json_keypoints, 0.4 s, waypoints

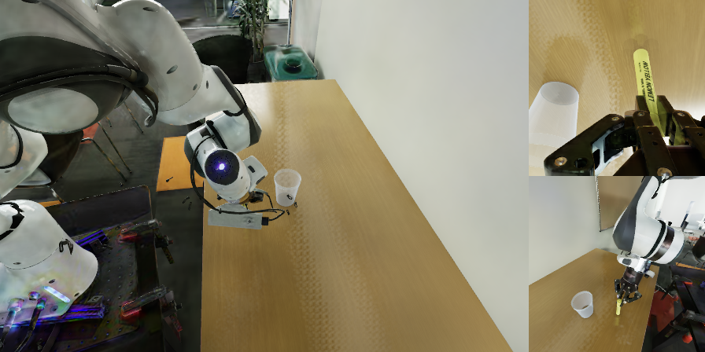R 476 110 109, 22 44 -87, -89 45 0, 16. Camera 324 -467 798, 25 67 -70, 94 -35 1
{"arm": {"points": [448.6, 56.9, 213.2, 491.5, 101.6, 109.0, 459.5, 117.8, 108.8]}}

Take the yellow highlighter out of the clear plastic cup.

{"arm": {"points": [447.0, 56.5, 201.2, 482.1, 104.6, 96.6, 464.2, 113.6, 96.6]}}
